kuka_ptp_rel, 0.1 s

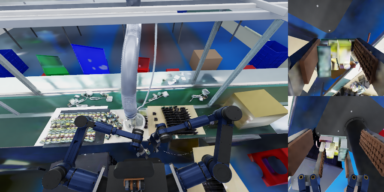R joints 27 52 -122 -62 -65 -22, 208 -103 179, -10 16 -98, -86 -50 0, 60. L joints -27 87 -91 75 -66 -46, 178 -45 140, 9 -17 -98, 86 50 0, 44. Camera -82 -44 1189, 65 -1 -76, -4 -100 -2

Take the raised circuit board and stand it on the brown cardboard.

R: PTP_REL {A1 -1.05, A2 2.75, A3 1.00, A4 -1.93, A5 0.36, A6 1.73}
R: GRIP(60.7)
L: GRIP(37.9)
